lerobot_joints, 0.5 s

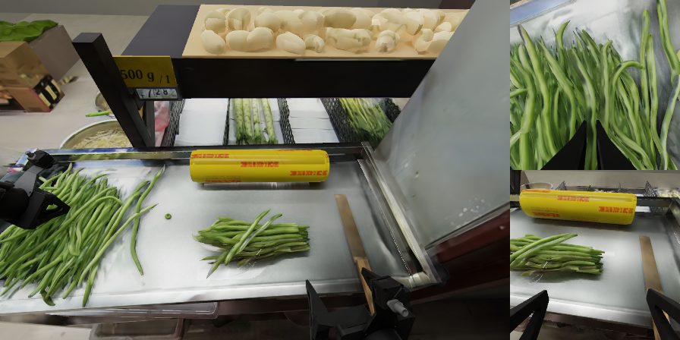R joints -4 21 -17 -113 -31 15 61, 438 -329 128, 87 14 -48, 16 -99 0, 99. L joints 62 -34 -64 65 65 5 -64, 616 233 71, 38 -15 -91, -37 -93 1, 9. Camera 367 -176 523, 61 -5 -79, -4 -100 3
{"right_j1.pos": -4.4, "right_j2.pos": 20.9, "right_j3.pos": -17.1, "right_j4.pos": -112.6, "right_j5.pos": -31.3, "right_j6.pos": 14.8, "right_j7.pos": 61.1, "right_grip.pos": 99, "left_j1.pos": 61.6, "left_j2.pos": -33.6, "left_j3.pos": -63.7, "left_j4.pos": 65.2, "left_j5.pos": 65.3, "left_j6.pos": 5.1, "left_j7.pos": -64.5, "left_grip.pos": 9}

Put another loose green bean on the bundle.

{"right_j1.pos": -4.4, "right_j2.pos": 20.9, "right_j3.pos": -17.1, "right_j4.pos": -112.6, "right_j5.pos": -31.3, "right_j6.pos": 14.8, "right_j7.pos": 61.1, "right_grip.pos": 100, "left_j1.pos": 62.3, "left_j2.pos": -34.3, "left_j3.pos": -63.4, "left_j4.pos": 66.0, "left_j5.pos": 65.6, "left_j6.pos": 5.0, "left_j7.pos": -64.4, "left_grip.pos": 4}
